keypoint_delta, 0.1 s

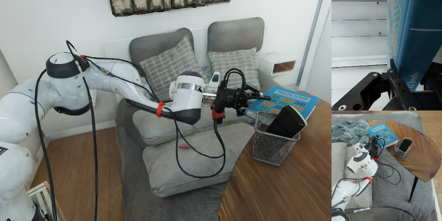R 335 370 633, 97 8 -24, -7 100 4, 32. Camera 391, -3 51 86, 100 7 0

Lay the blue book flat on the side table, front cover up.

R506510501499523507505460504
